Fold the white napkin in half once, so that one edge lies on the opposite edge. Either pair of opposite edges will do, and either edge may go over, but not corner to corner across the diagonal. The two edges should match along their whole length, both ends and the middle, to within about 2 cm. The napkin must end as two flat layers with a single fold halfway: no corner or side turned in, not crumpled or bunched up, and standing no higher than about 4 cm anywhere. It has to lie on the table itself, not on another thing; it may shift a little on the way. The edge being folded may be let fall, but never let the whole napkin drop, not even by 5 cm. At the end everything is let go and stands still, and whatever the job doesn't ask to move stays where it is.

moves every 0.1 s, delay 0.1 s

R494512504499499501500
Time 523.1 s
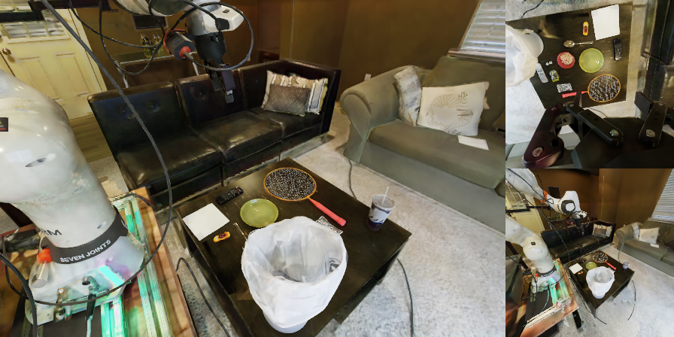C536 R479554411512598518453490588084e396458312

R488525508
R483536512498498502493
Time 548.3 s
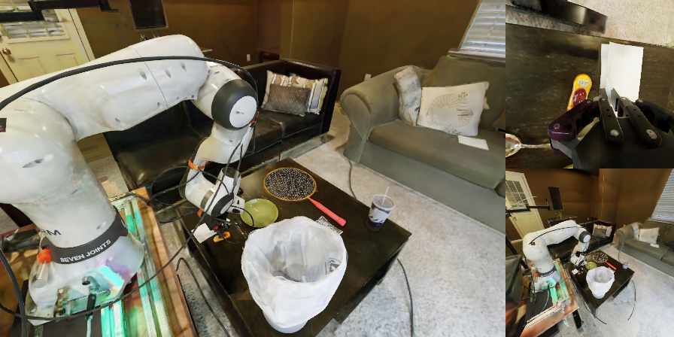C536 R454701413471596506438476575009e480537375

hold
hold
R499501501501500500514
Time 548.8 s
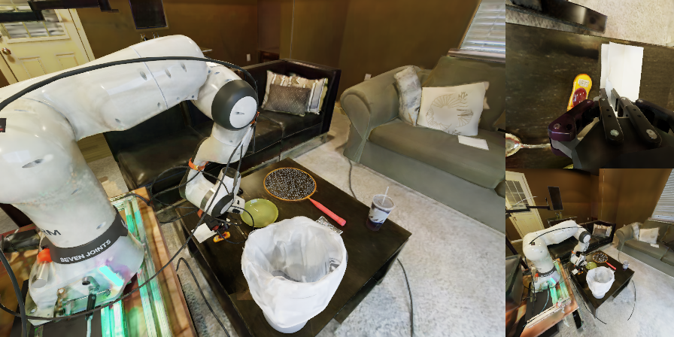C536 R454701413471596507438476575016e480537375

R498486504500500500514
R496469506500500499540
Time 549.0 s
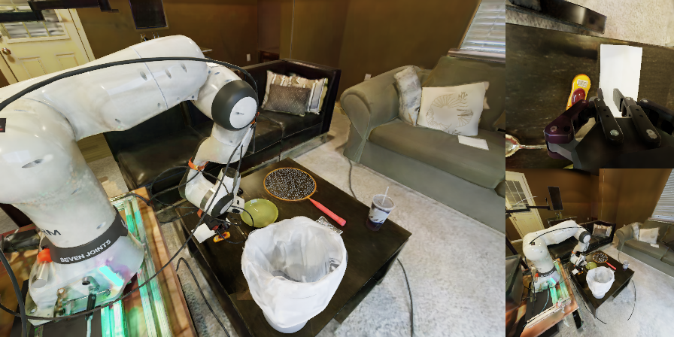C536 R454701413471595507438476575026e480537375

R495453507500501499534
R493439508499501499540
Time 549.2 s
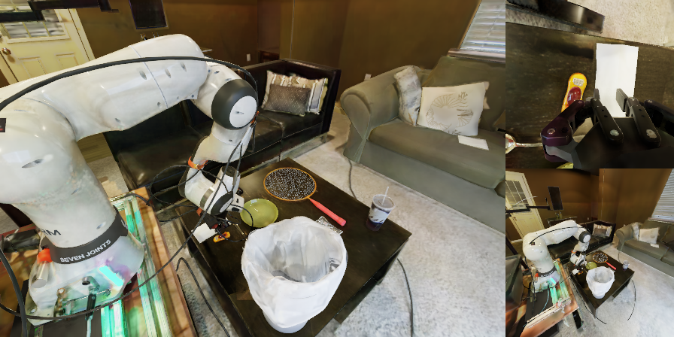C536 R453698416471595508437475574035e480534375

R491431508498501499540
R491438504497502499540
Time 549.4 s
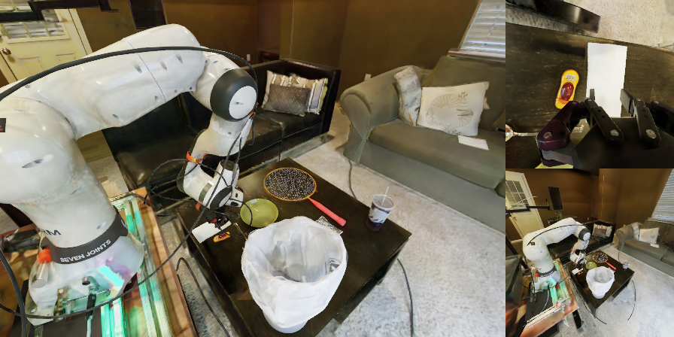C536 R452691419471595509437474573052e479528375

R491448499497502499531
R494465494497502499523
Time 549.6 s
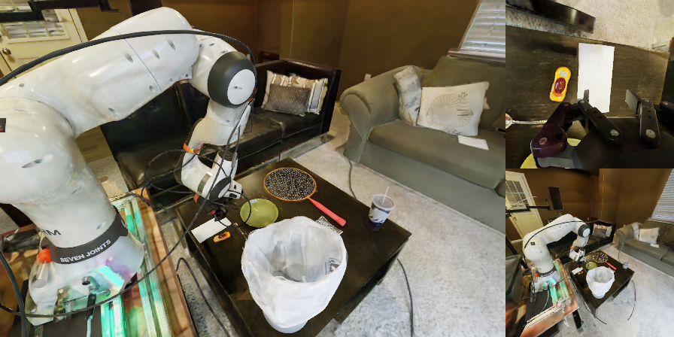C536 R451683421471595509437473573069e478521375

R495478491497502499514
R497487491496503499506
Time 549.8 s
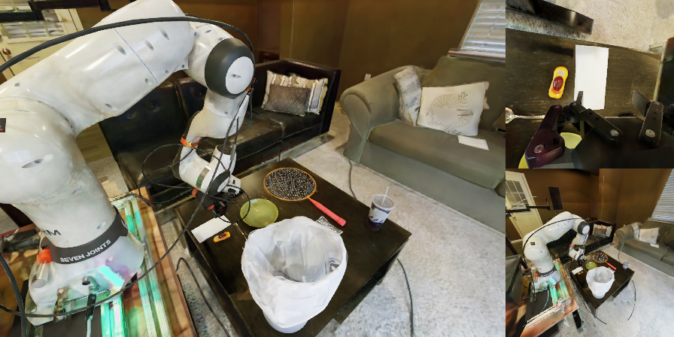C536 R451680420471595509436474572084e478518375

R497491492497503499500
R498492494497503499500
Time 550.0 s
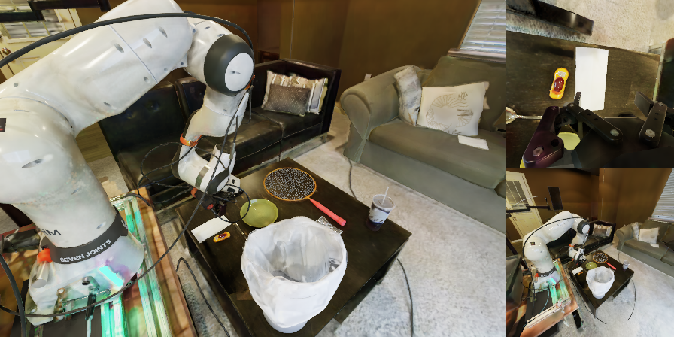C536 R450680420471595509436474573084e478517374

R499492494497503499500
R500492496498502499500
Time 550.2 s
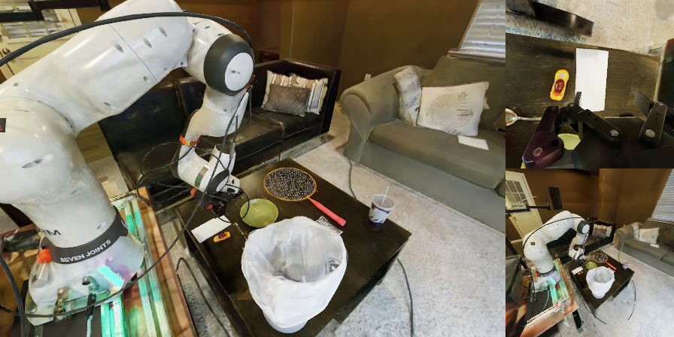C536 R450679419470595508438474574084e477517375

R501493497
R501496498
